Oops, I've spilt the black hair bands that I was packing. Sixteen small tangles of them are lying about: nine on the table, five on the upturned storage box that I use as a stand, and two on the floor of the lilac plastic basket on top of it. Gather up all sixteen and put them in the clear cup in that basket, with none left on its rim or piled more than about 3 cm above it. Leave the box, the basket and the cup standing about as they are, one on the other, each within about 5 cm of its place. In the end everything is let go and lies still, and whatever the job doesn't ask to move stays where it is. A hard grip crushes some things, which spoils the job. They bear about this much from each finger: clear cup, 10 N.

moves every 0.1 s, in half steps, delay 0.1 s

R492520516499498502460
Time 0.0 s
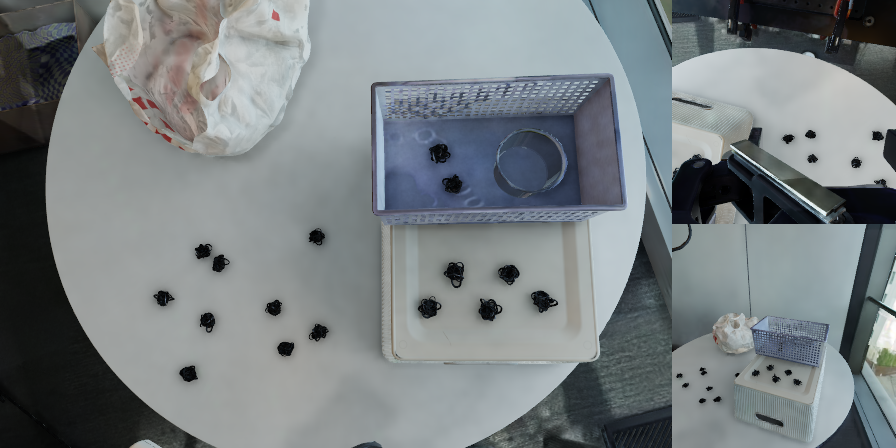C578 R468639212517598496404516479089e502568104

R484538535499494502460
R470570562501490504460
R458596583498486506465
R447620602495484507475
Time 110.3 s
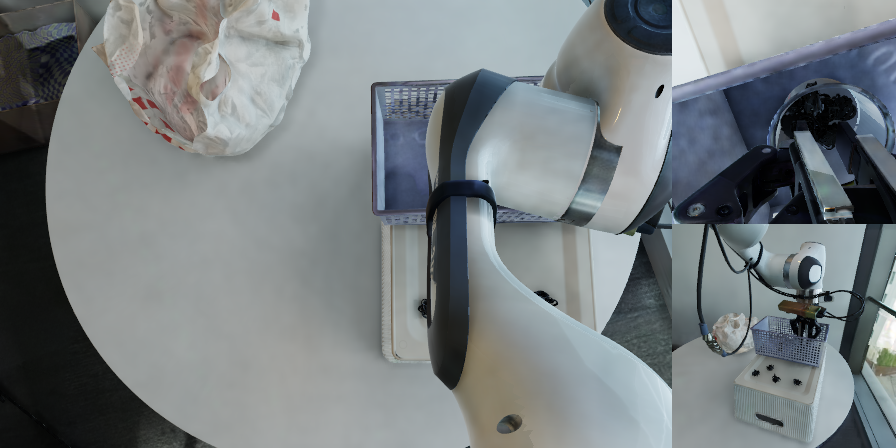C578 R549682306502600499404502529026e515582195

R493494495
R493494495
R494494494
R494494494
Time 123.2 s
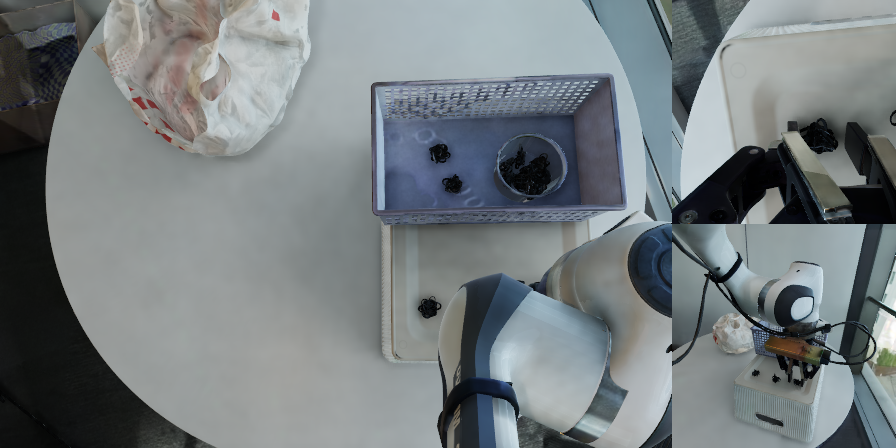C578 R553693264500600500400500509040e513566171

hold
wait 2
R501498503500500500460
R501498503500500500460
R501498503500500500463
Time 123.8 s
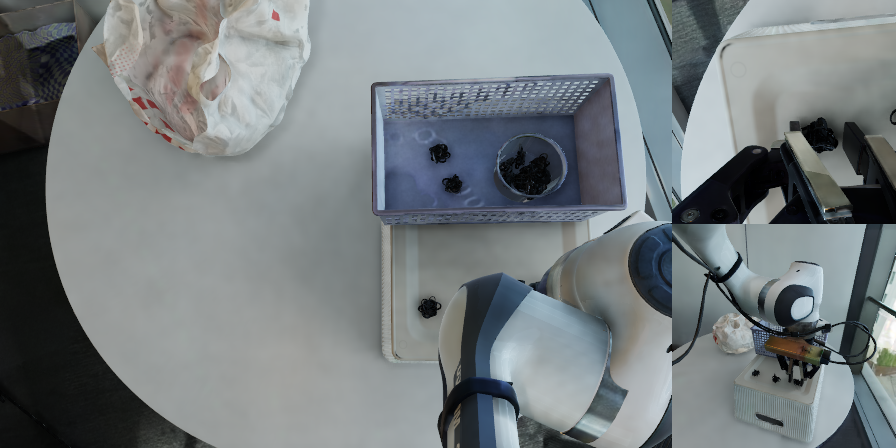C578 R553693265500600500400500509027e513566171

R500500500500500500473
R500500500499500502483
R501502498499500502484
R501502498498500499484
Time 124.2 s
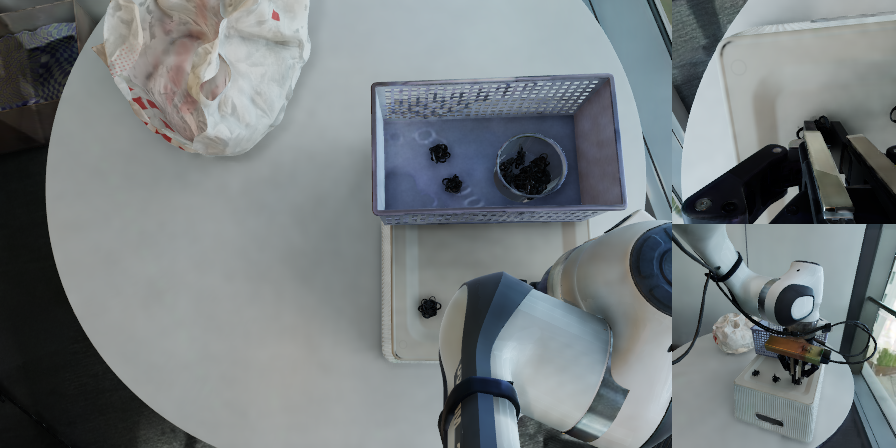C578 R553693265500600500400500510016e513566171

R501502498498500499484
hold
R501484498
R501468498
R499430508
R497396516
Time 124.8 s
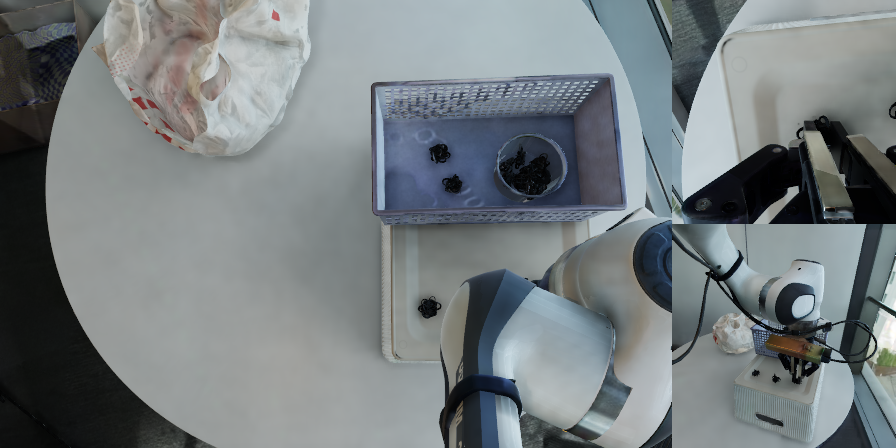C578 R553691266500600500400500510016e513566170

R494360530
R490340541
R487342555
R487352567
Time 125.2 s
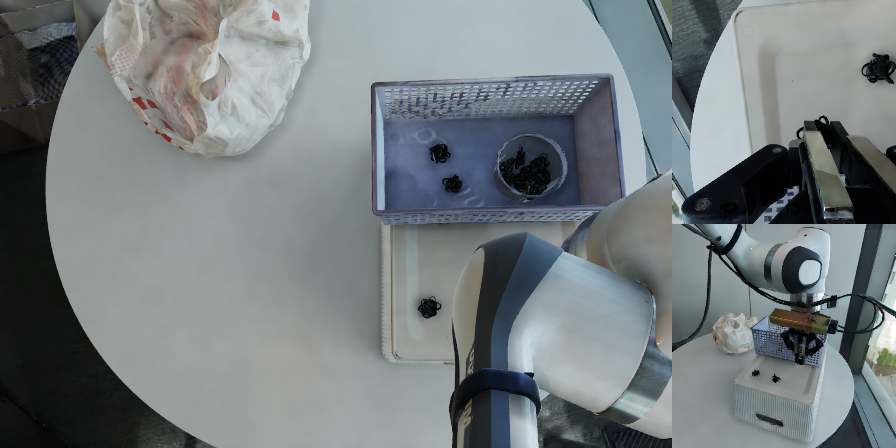C578 R552671273499600501400499508016e512565168

R487386586
R488416602
R490466615496504499490
R492506626494504498490
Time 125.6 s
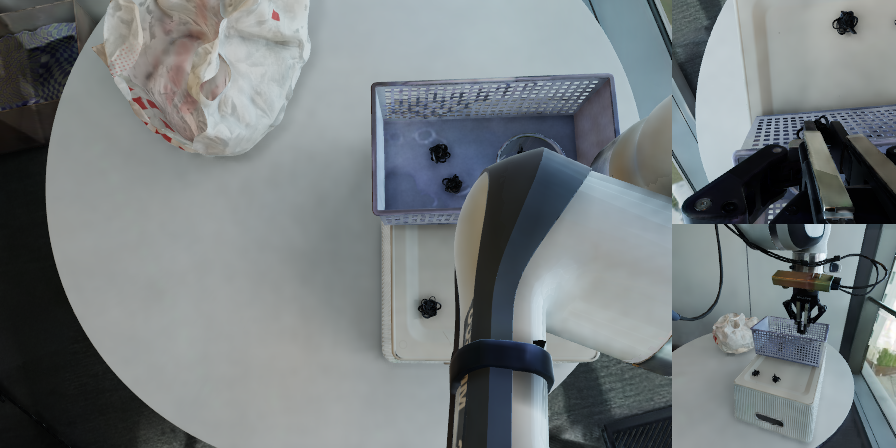C578 R549654285500600502400499508016e512567172

R495554623494506500490
R496586619494506500490
R497608599496506501490
R499618582498506499490
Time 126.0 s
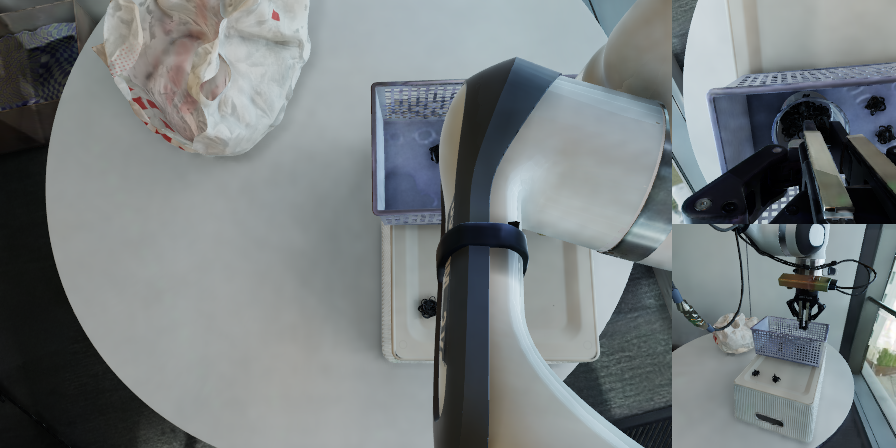C578 R548664300499600499400499507016e514575186

R501598558
R504574537503506499490
R503542522503506499490
R504522514504506499490
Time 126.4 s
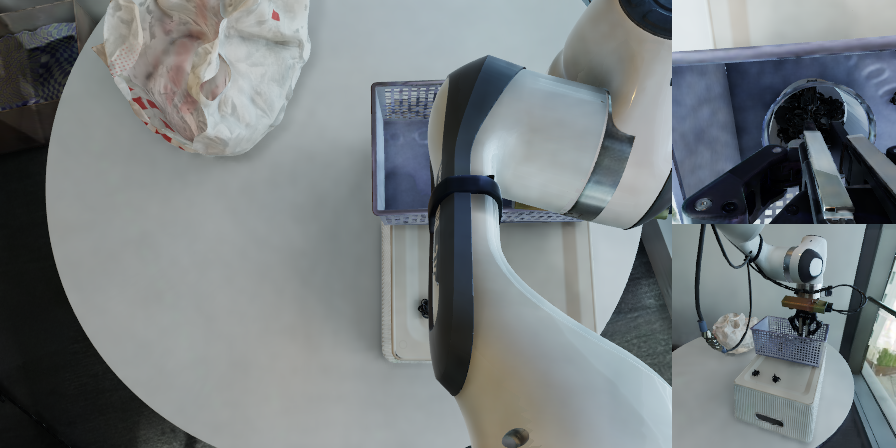C578 R547680306499600498400500508016e515582195

R504506508504506499514
R502500505504506499510
R501498503504506499510
R501498503504506499500
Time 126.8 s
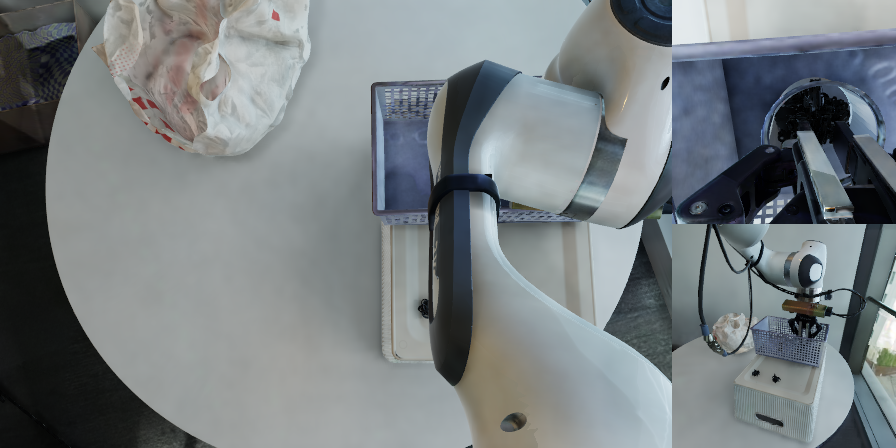C578 R548681306500600498400500508025e516583196

R501498503504506499500
R502498501504506499500
R502498501503506499500
hold
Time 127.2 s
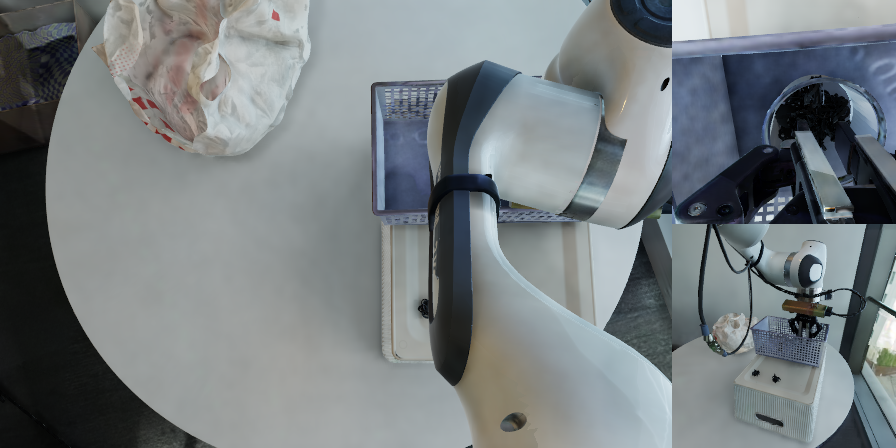C578 R548681307500600499400500509025e516583196

R501498496
R499498496
R499496496
R502496494
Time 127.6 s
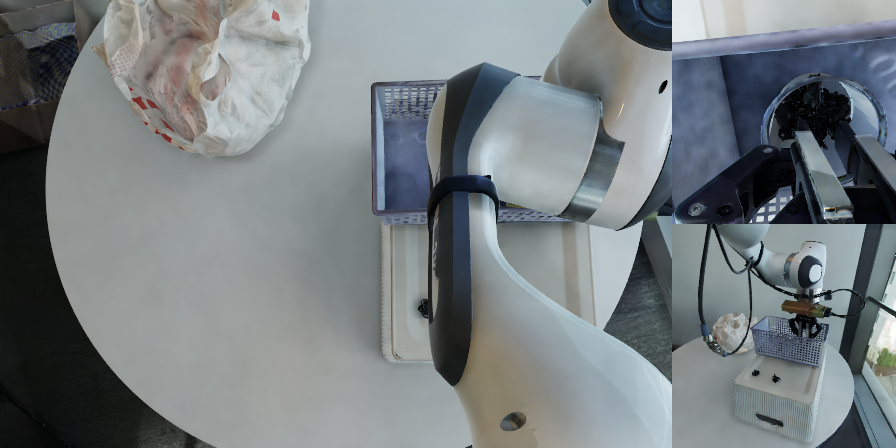C578 R548681307500600500401500510025e516583195

R502494494
R502494494
R501496496
hold
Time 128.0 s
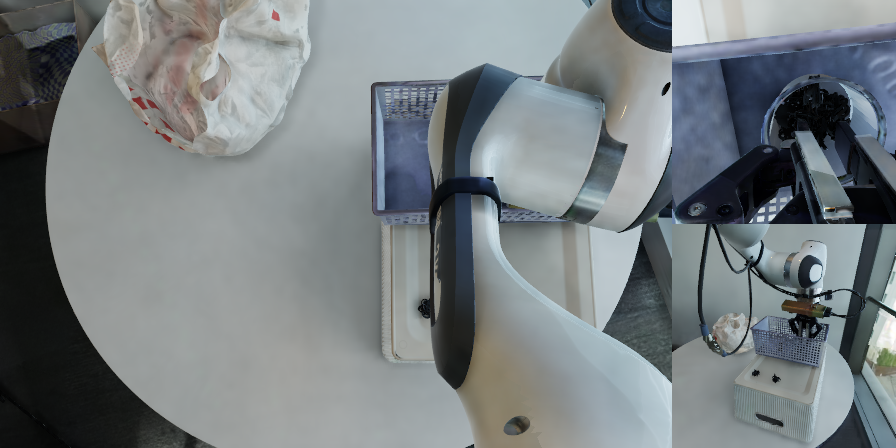C578 R548680307500600500401500511025e516582195

hold
hold
hold
hold
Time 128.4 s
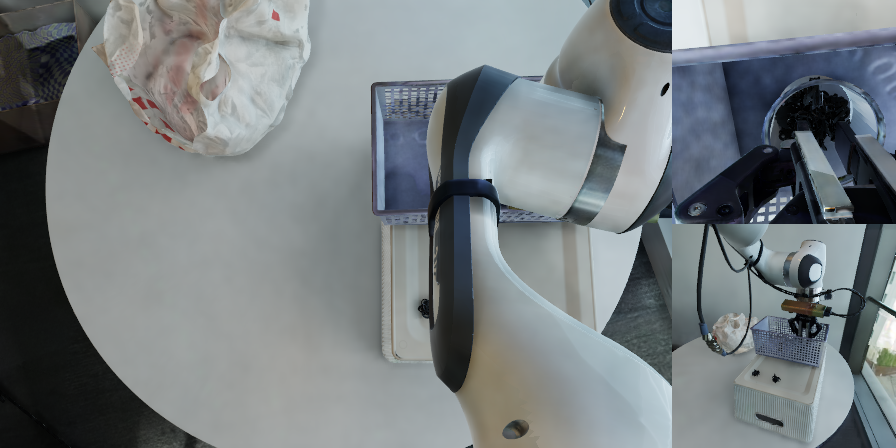C578 R548680306500600500401500510025e516581194

hold
R499482497
R498464495
R493428483
R486396468
R479378446
R474372429
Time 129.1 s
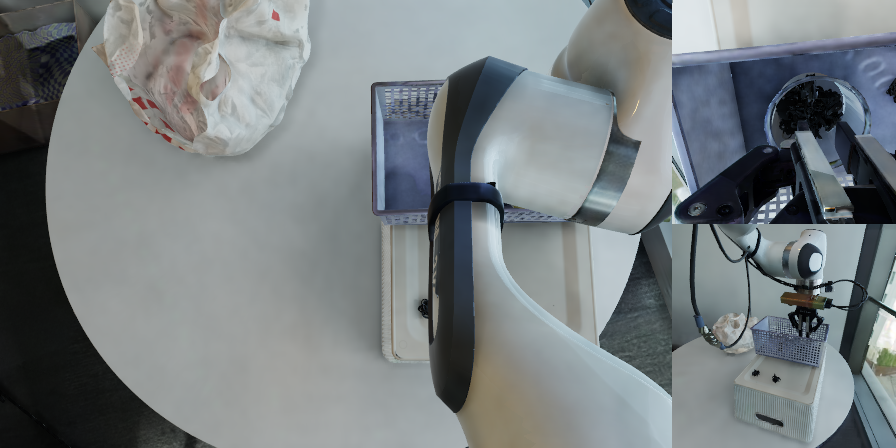C578 R547669305501600501401501510025e515577189

R470398405497500501514
R467428387497500501514
R466478367497500501511
R465516357
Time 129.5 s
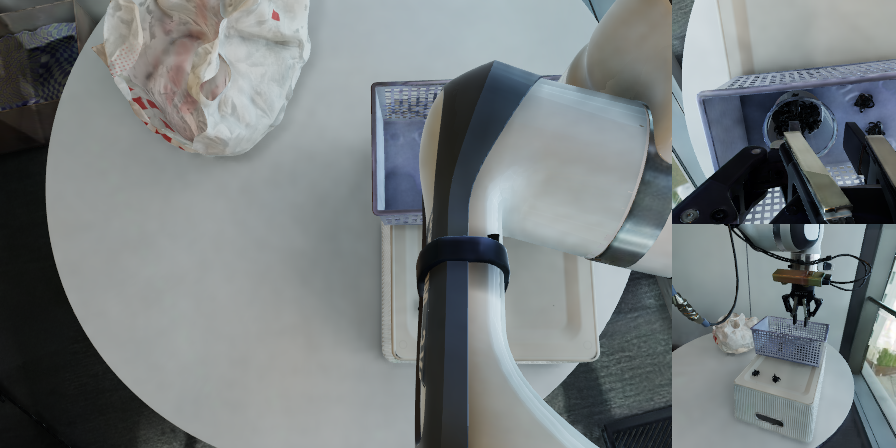C578 R544655292500600501401500510040e511569177

R467562359
R468596366
R471626382
R476642398
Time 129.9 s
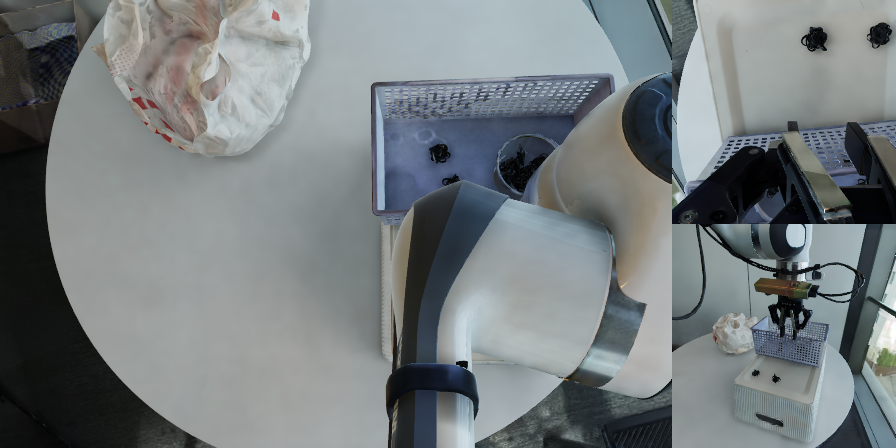C578 R539666274500600499400500510040e508563165

R482640419
R488632438
R494600464
R501574485
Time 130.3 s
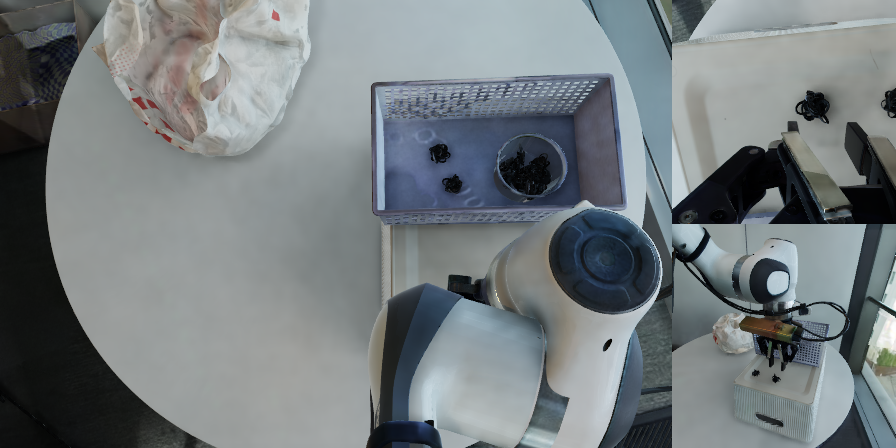C578 R536687262500600499400500510040e508563162

R504546499
R505532504
R506520508
R507512509
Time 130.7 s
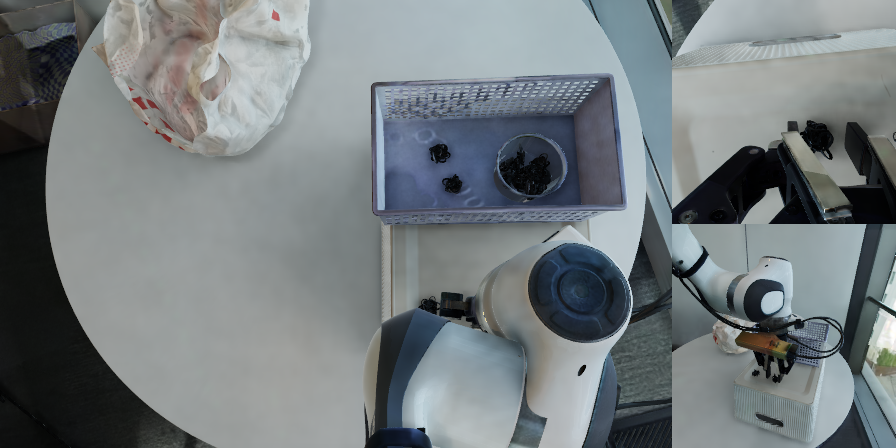C578 R535692260500600500400500510040e508563163

R507508511
R507508511
R507508511
R507508511
R507508511
R507506509
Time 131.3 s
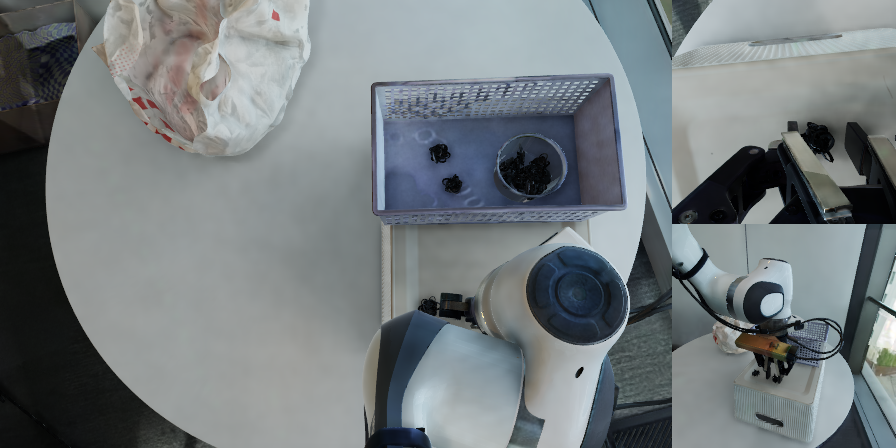C578 R535693260500600500400500510040e508563164

R506502508
R504500508
R502498507
R498498506
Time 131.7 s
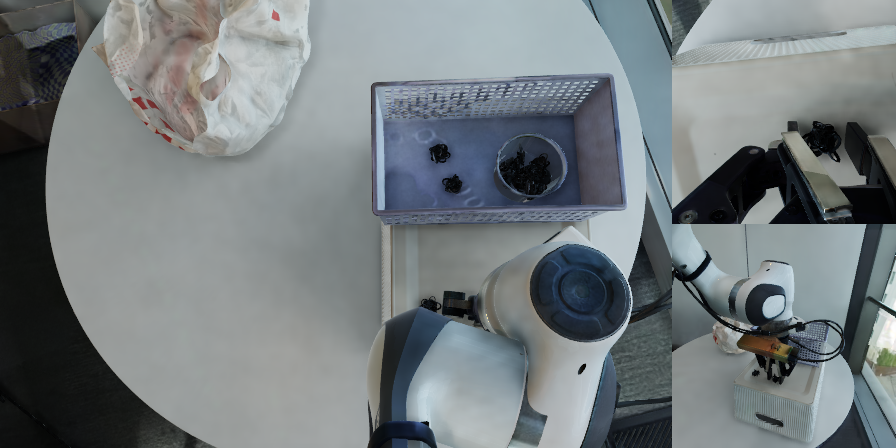C578 R536693261500600500401500510040e508563165

R497498503
R496498501
R496498499
R495498496
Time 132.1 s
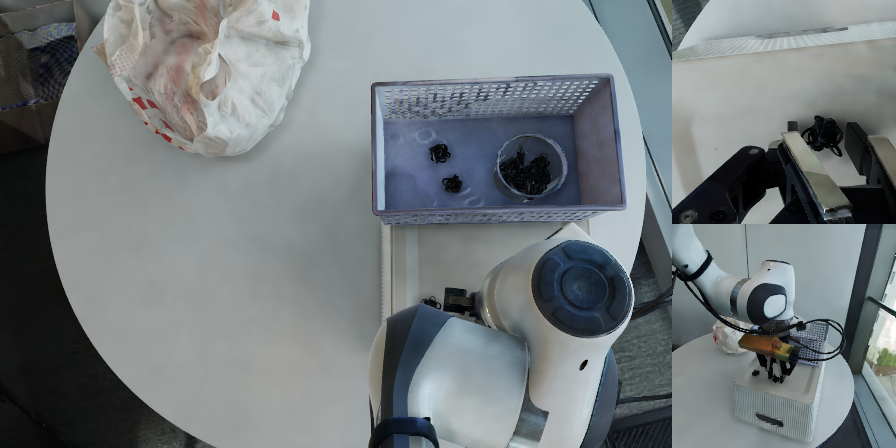C578 R536693262501600501401501510040e509564165

R497500497
R497500497
R497500497
R498500495
R498500495
R499498497
hold
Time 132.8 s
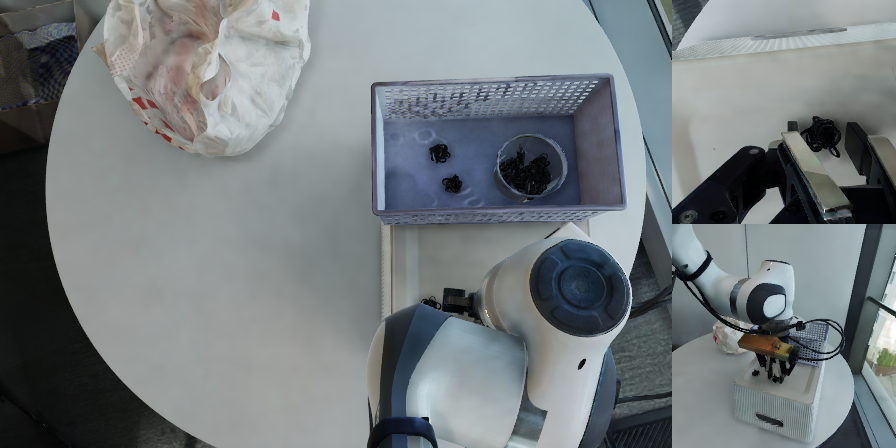C578 R536693262500600500400500510040e508564165

hold
hold
R498498499500500500460
R498498499500500500460
R498498499500500500463
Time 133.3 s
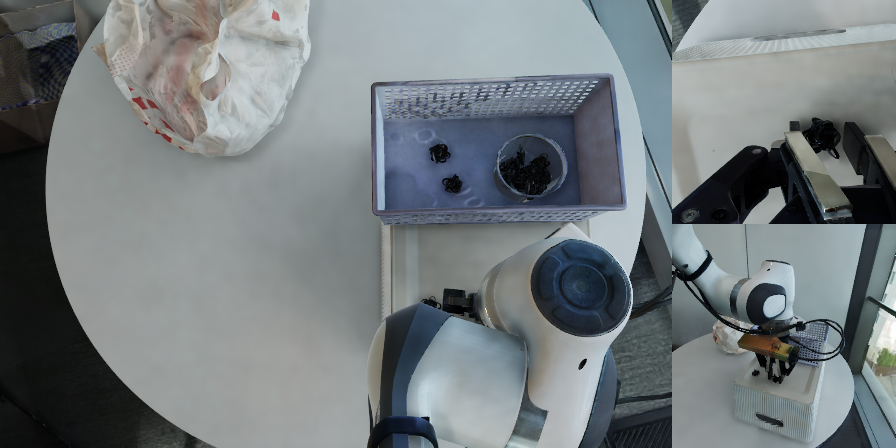C578 R536693262500600500400500510027e508564165

R498498499500500500473
R500498500500500500483
R500498500500500500484
R500498500500500500484
R500482500
R500466500
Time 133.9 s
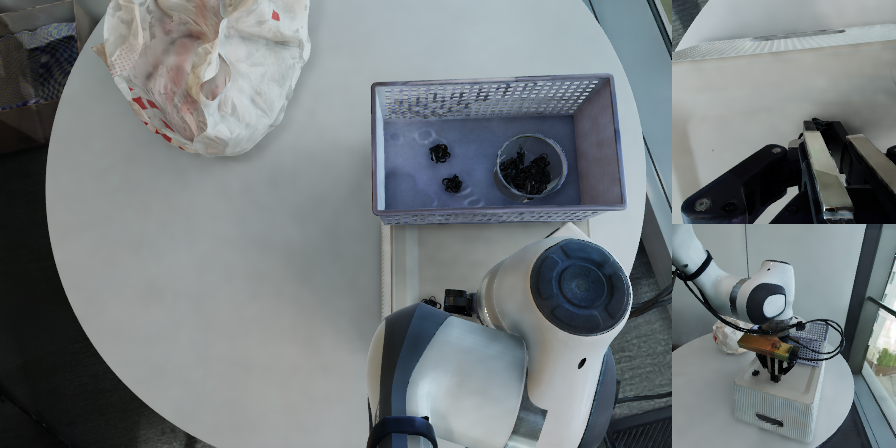C578 R536693262500600500400500510016e508563165

R504430512
R507400523
R512370544
R517352561
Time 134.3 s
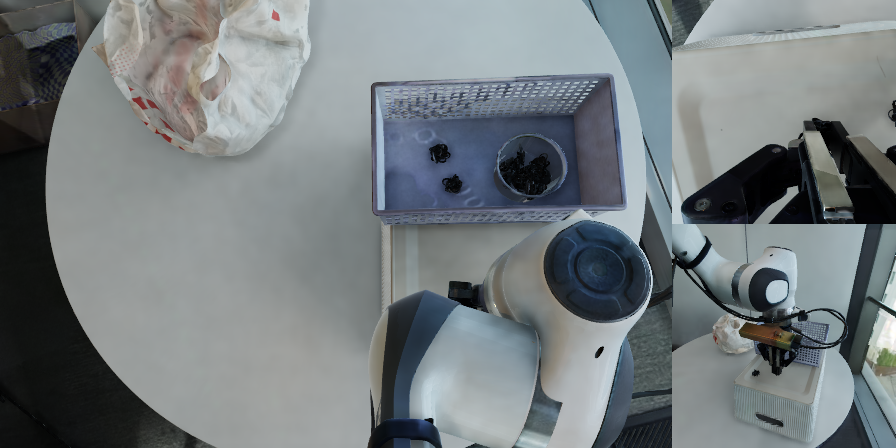C578 R537682265500600500400500510016e508563162

R520354581
R526364596
R529396612
R532430626
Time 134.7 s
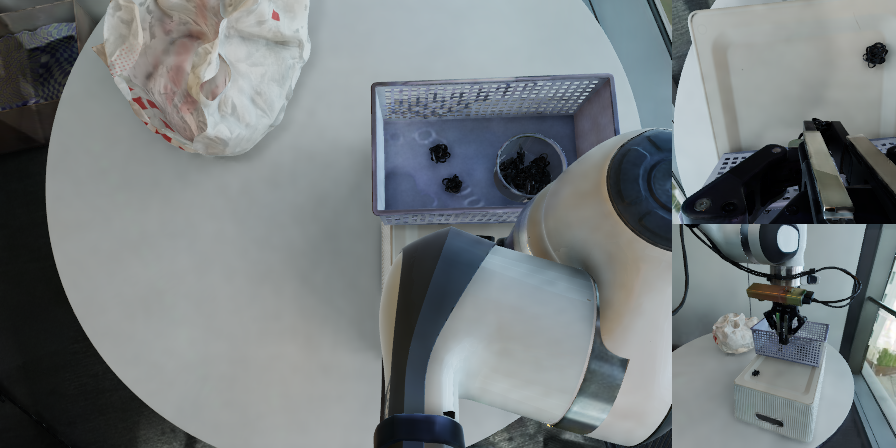C578 R539658275500600501400500510016e508563163

R537482636
R541522644
R541568637
R542598629
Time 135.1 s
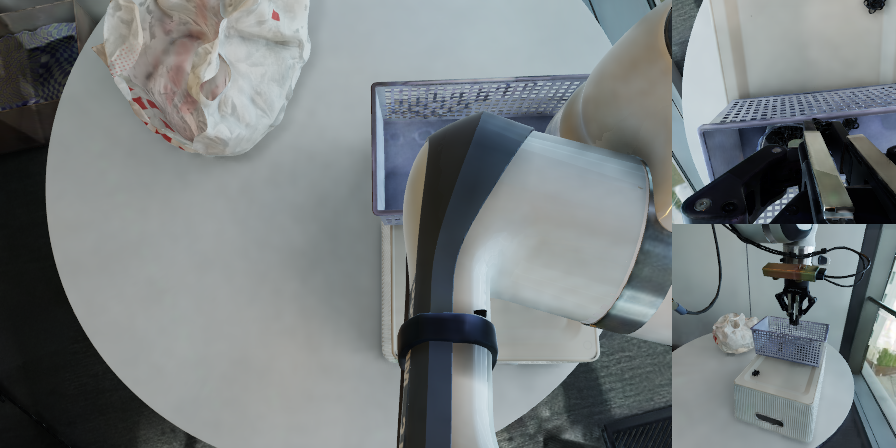C578 R543654292500600501400500510016e511568175

R537620606
R535628587
R531610564
R525590545
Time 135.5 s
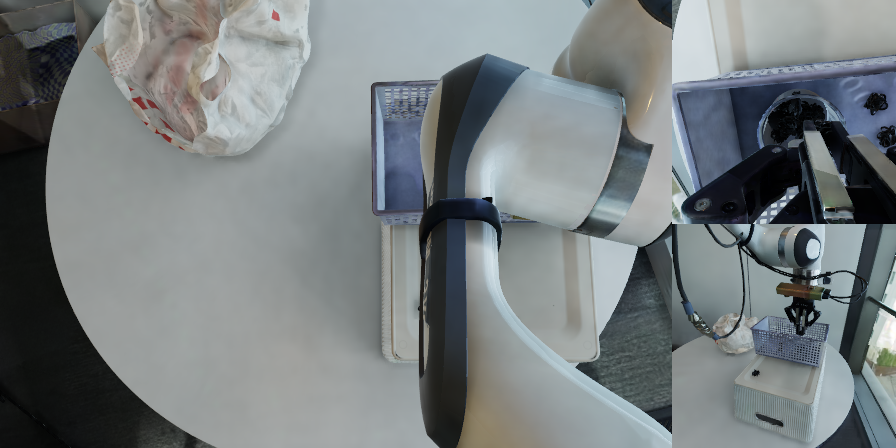C578 R545671302499600498400500509016e514577189

R521560531
R517540523
R516524516504502499514
R513516511504502499510
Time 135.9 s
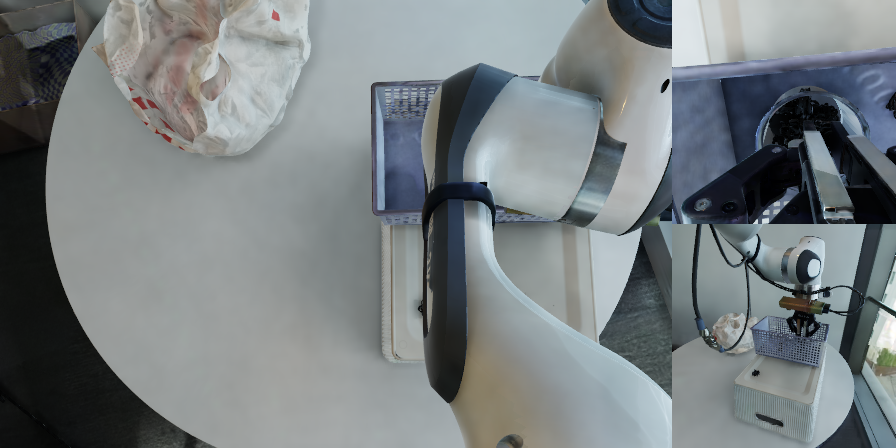C578 R546679304500600497400500509016e515581193

R513514511504502499510
R513512511
R513512511
R513512511
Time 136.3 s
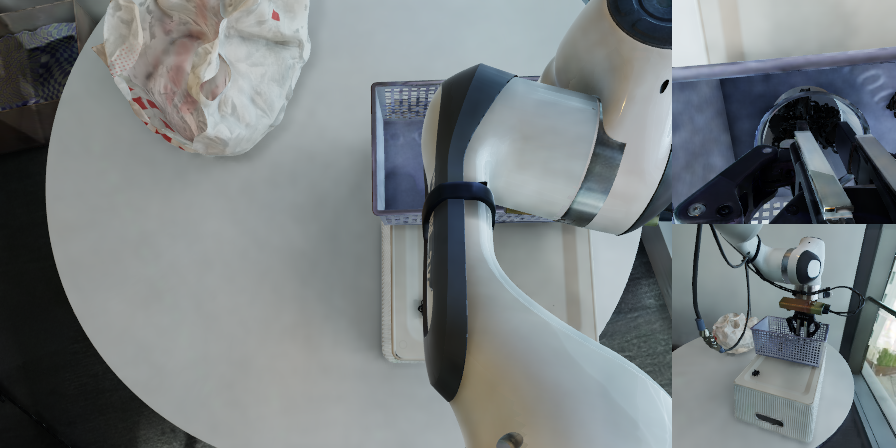C578 R546679304499600497400500509026e515581194

R513512511
R513512511
R514512509
R511512506
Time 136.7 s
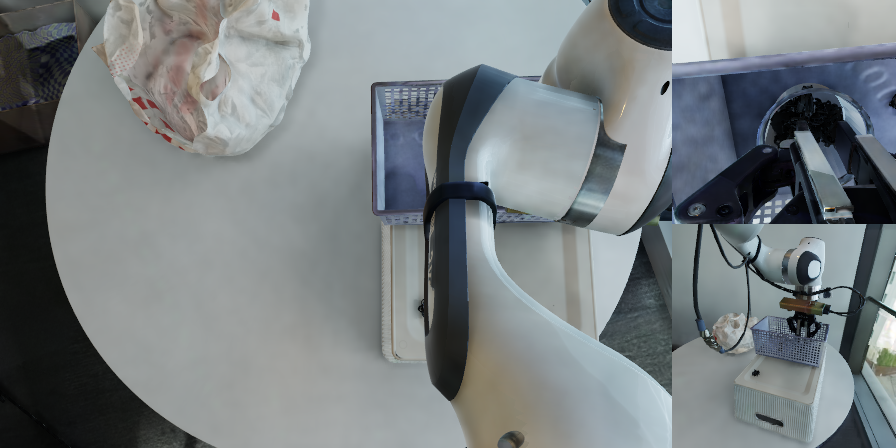C578 R547679305500600499400500510026e515581194

R505508504
hold
hold
R496496501
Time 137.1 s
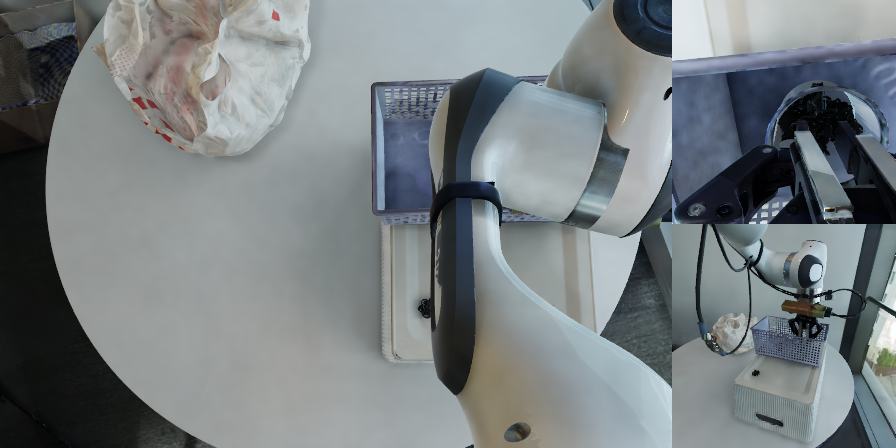C578 R548681305500600499401500510026e516582194

R496496501
R498496499
hold
hold
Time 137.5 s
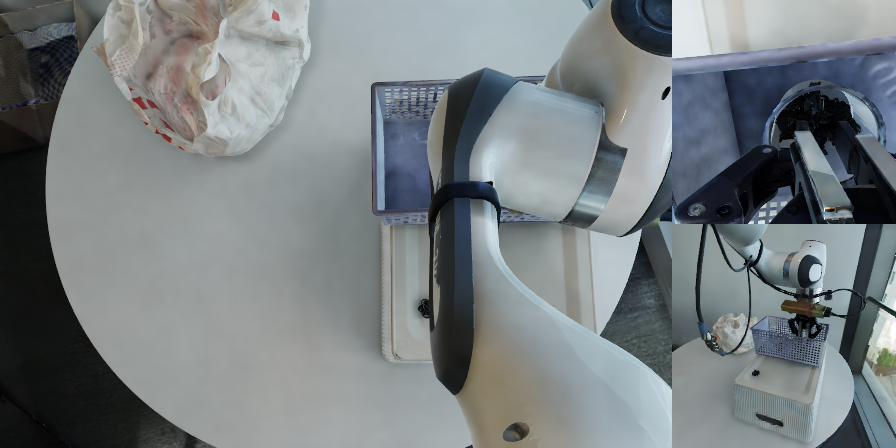C578 R548680306500600499401500510026e516581194

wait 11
R498484493
R497466490
R484428480
R473398469
R455380453
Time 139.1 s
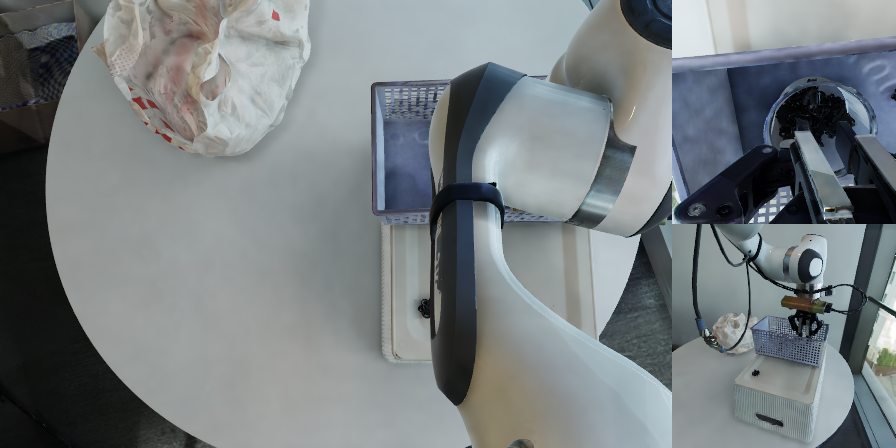C578 R547673305499600500400499510026e515579191

R444376436
R434404411499502497513
R426434390499504497513
R422484367497504497511
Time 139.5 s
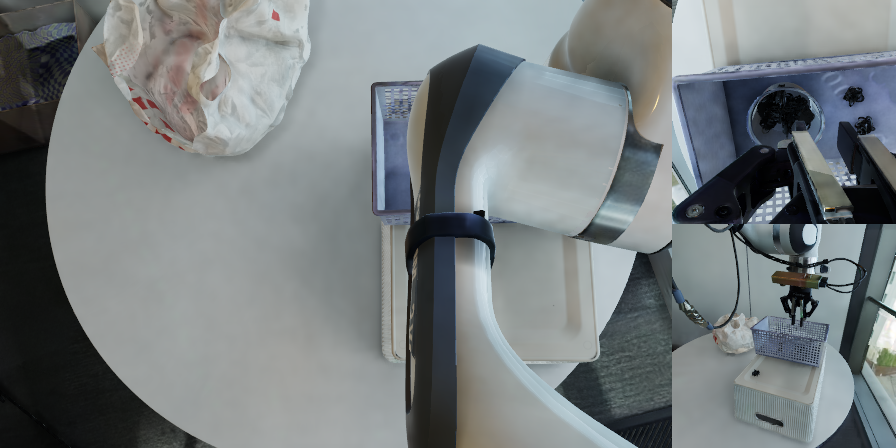C578 R539655297499600501400498508038e511571180

R422520352497504497500
R425568355497504497500
R428602360499506496500
R435632378502506494500
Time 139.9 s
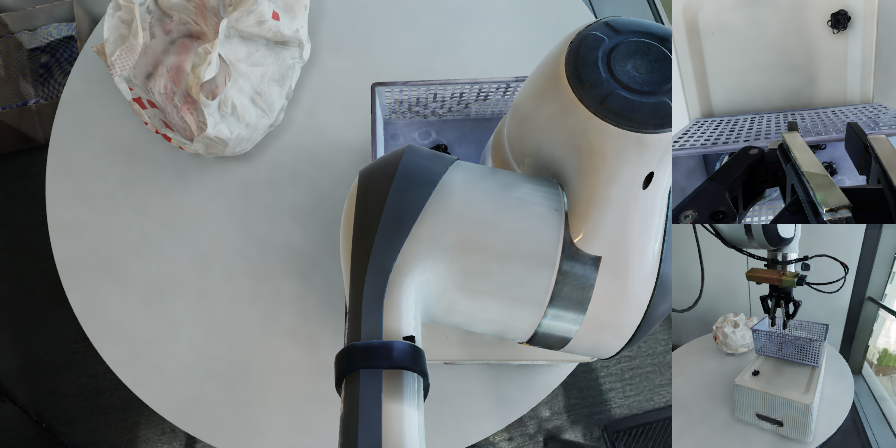C578 R527660279498600498400498508040e507564166

R438650393504506495500
R449646415504504495500
R460638433504504495500
R477606458503504497500
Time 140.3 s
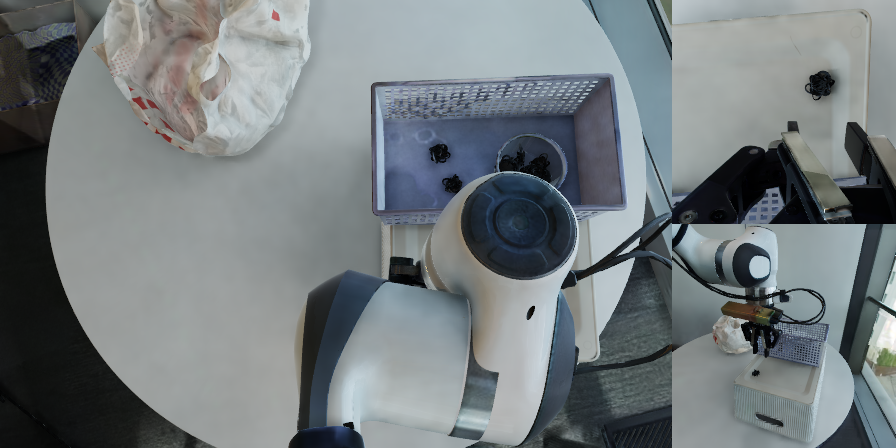C578 R518682265498600499400498508040e505562161

R488580479501504496500
R496552492
R499538497
R497526501
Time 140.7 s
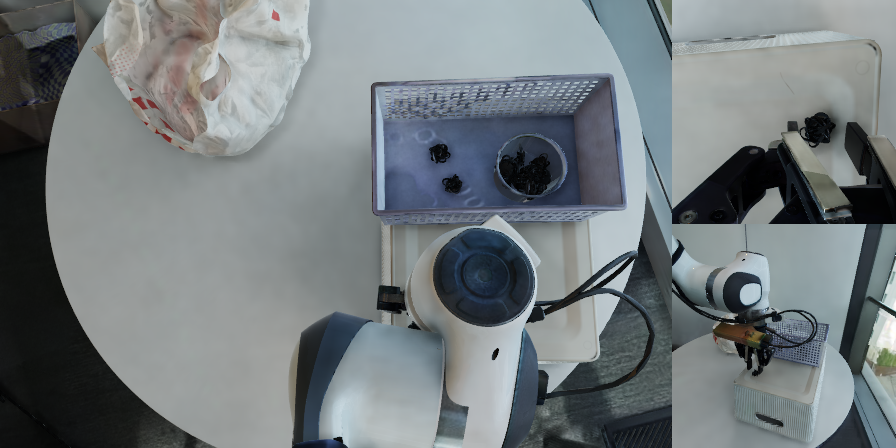C578 R517691262498600499400498508040e504562162

R499520502
R499514504
R499512504
R499512504
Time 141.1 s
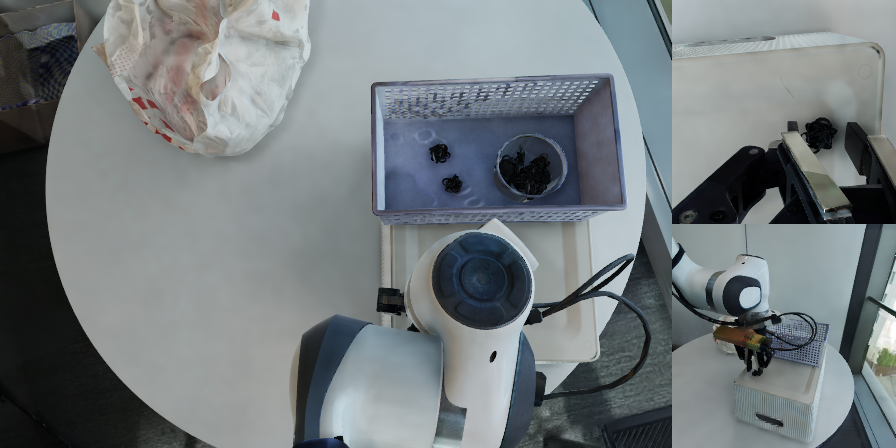C578 R517691261498600499400498508040e505562162

R499512504
R499512504
R501510503
R504506501
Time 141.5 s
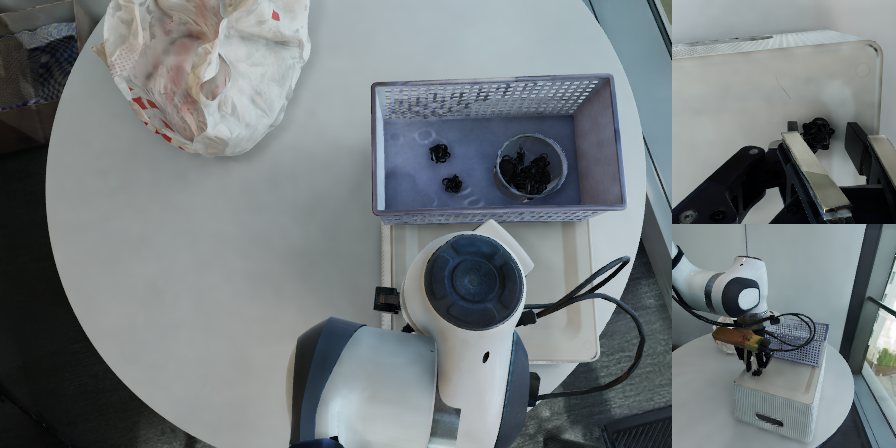C578 R516693262499600499400500510040e504562163

R506502502
R504500501
R502498501
hold
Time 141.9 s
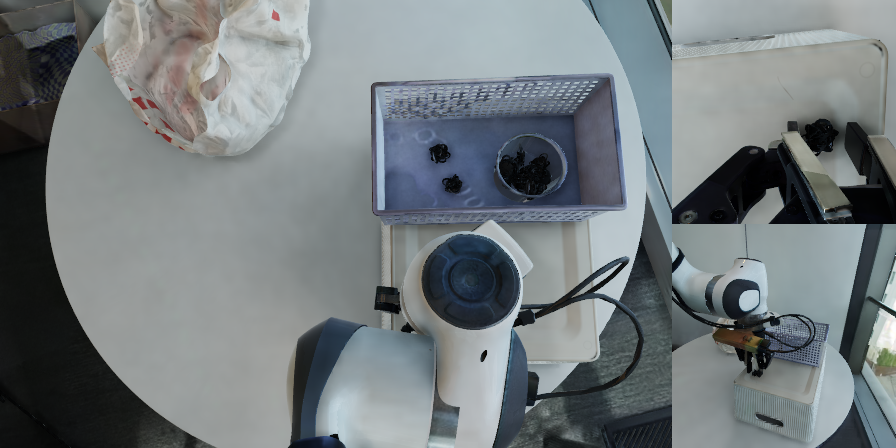C578 R517693262500600499401500510040e505563163

hold
hold
R499498502502500501460
R499498502502500501460
R500498500500500500463
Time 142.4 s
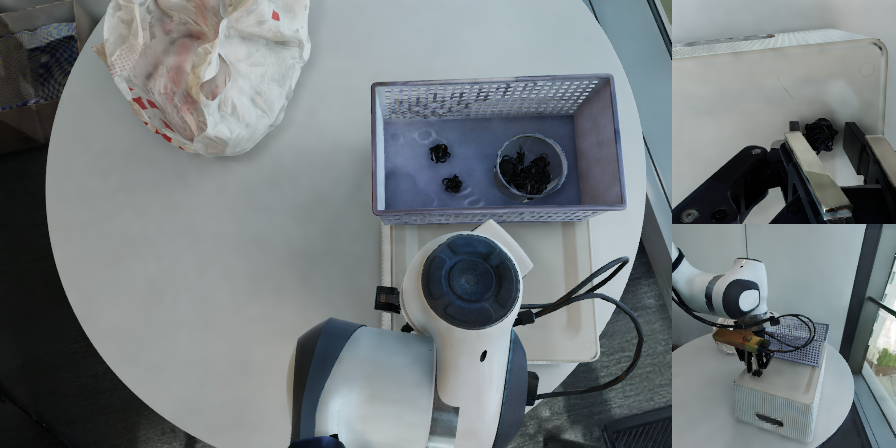C578 R517693262500600500400500510027e505563163

R500500500500500500473
R500500500500500500483
R500500500500500500484
R500500500500500500484
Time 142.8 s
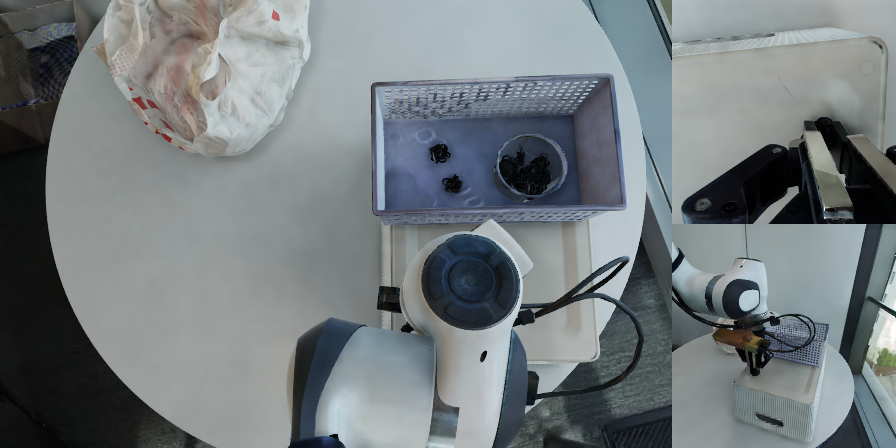C578 R517693262500600500400500510016e505563163

R500484500500500500484
R500468500
R511430510
R521396520
R538362537
R552342552
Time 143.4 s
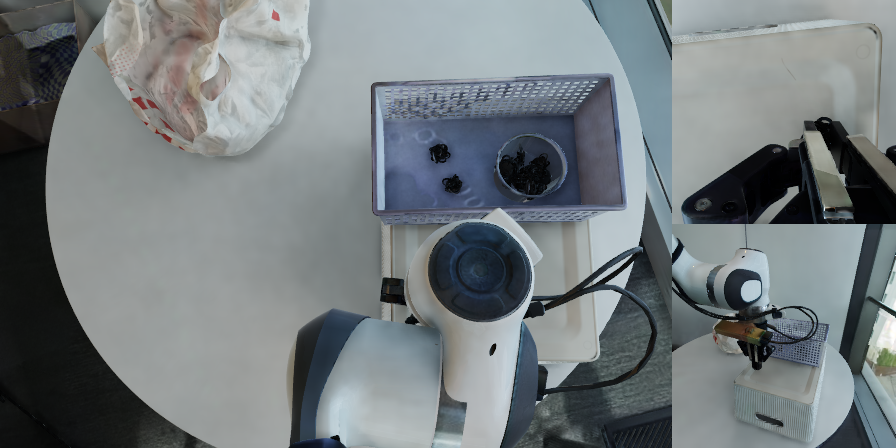C578 R519683266500600501401500511016e505562161

R565344569
R573352583
R578386599496496501490
R581418615493496502490
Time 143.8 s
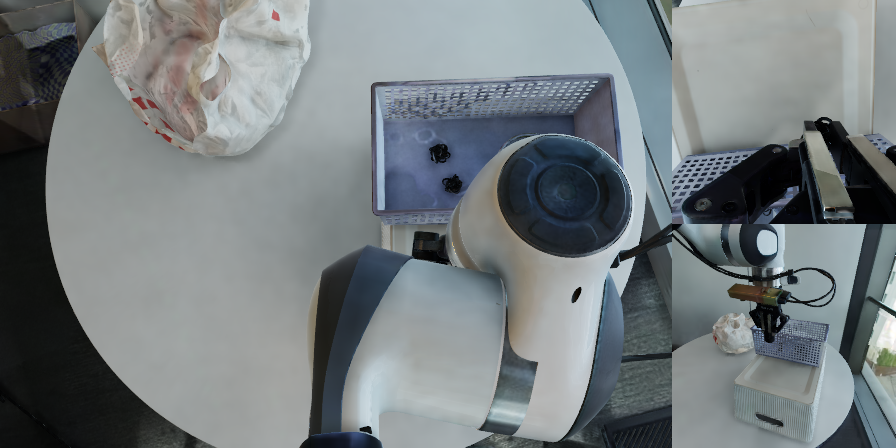C578 R528659276501600503401500512016e506562162

R580470628493494502490
R580508636490494503490
R576554628490494503490
R573584619492496504490
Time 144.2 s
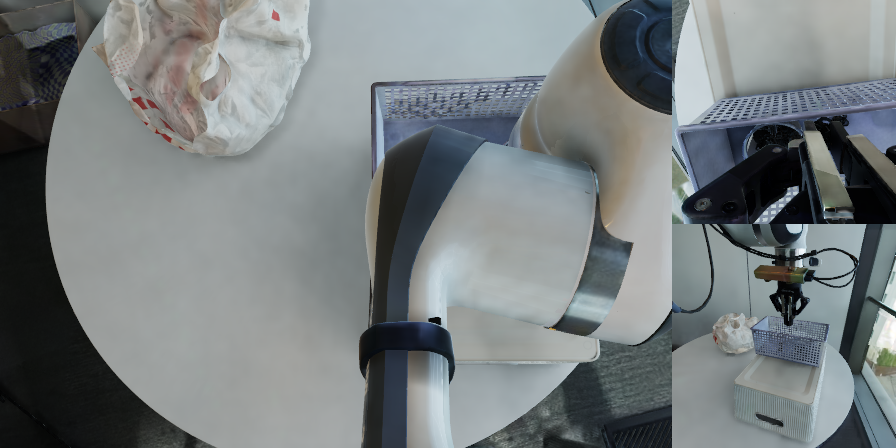C578 R539655293502600503401502512016e509568175

R561606591494496504490
R552616571496496505490
R533596550498496506490
R518574534501496504490
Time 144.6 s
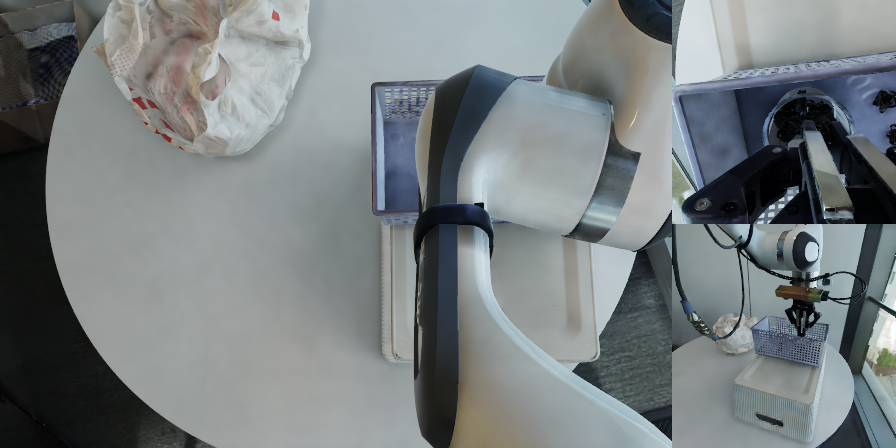C578 R547673302502600499401502512016e514577189

R507546523502496505490
R501526515502496505490
R497510508502496505514
R496504505502496505510
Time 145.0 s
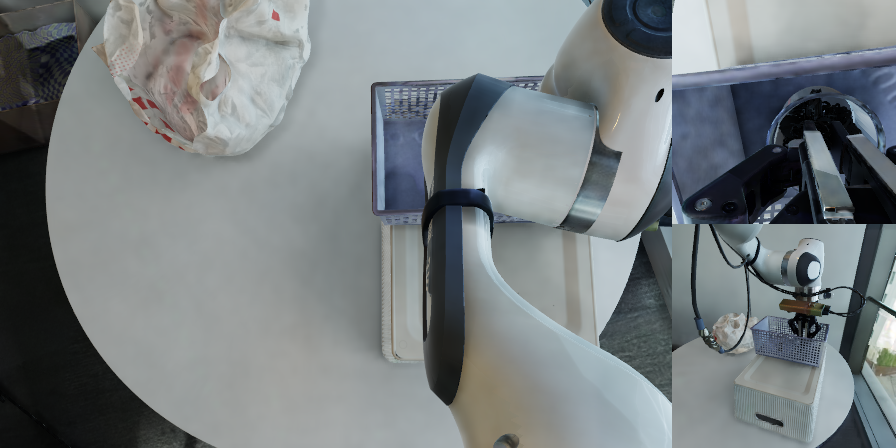C578 R548680304502600498401503512016e515580193

R496500505502496505510
R496500505502496505500
R494500504502496505500
R494500504502496505500
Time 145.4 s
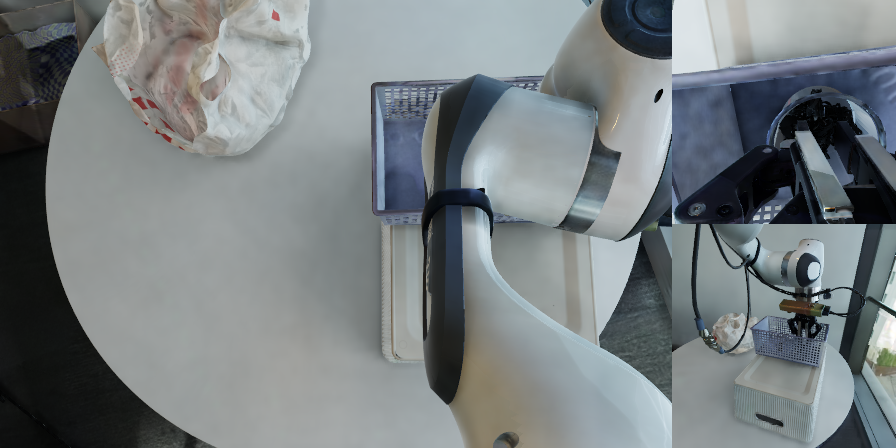C578 R548680304502600498401503512026e515580193

R494500504502496505500
R495500502502496505500
R495500502502498505500
hold
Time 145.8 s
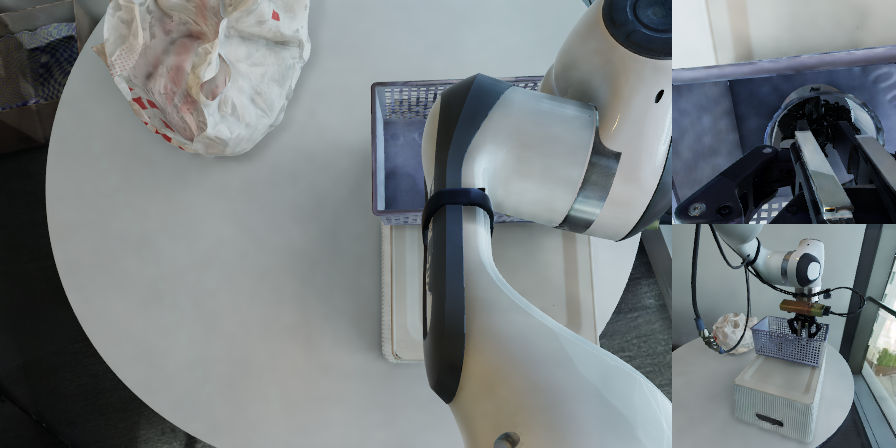C578 R548680304501600499400501510026e515580193

hold
hold
hold
hold
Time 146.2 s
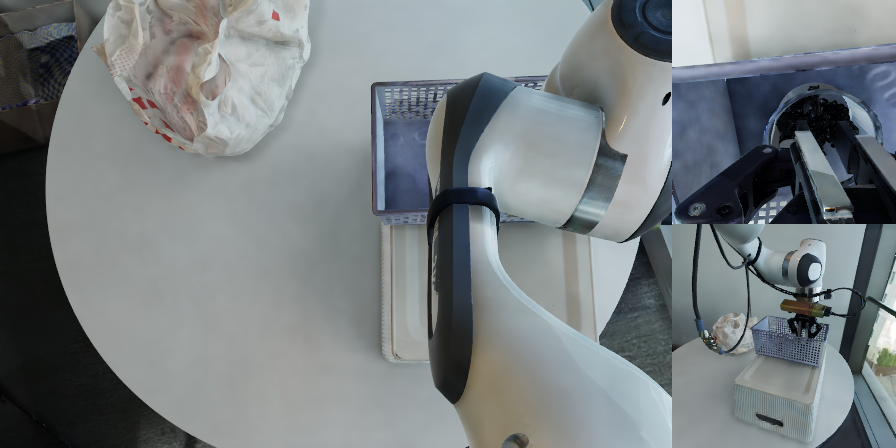C578 R548680305500600500400500510026e515580193

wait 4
R499482496
R498464493
R475448500
R451436506500498500500
R420440517497494501500
